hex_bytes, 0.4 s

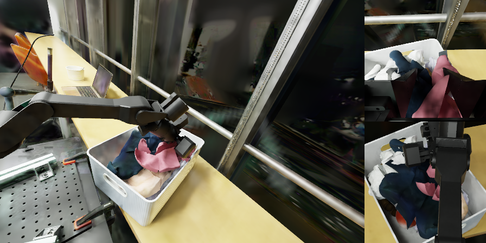R 64 344 459, 52 66 55, 71 4 -71, 54. Camera 545, 11 48 87, 98 -22 0

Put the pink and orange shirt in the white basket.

84B7F172380381D7FD5E9
